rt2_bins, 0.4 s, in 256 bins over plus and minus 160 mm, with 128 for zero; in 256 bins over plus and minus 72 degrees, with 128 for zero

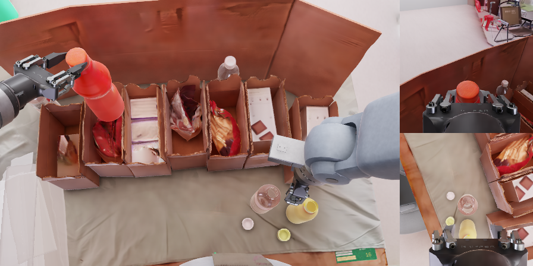R 277 -154 318, 0 1 -100, 97 -25 0, 65. L 479 305 511, 72 -38 -57, -48 -88 -1, 42. Camera 119 50 1172, 31 1 -95, 2 -100 0

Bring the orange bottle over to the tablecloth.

0 128 128 128 128 128 128 94 103 88 127 127 128 109 255
